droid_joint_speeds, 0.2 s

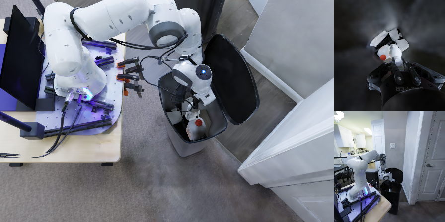R joints 12 71 -4 -109 43 177 -21, 483 -8 -237, -2 -5 -100, 17 99 -5, 26. Camera 336 -501 1206, 0 30 -96, 100 -1 0

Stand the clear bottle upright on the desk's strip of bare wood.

[0.18, -0.43, -0.15, -0.33, 0.21, -0.15, -0.13, 1.00]
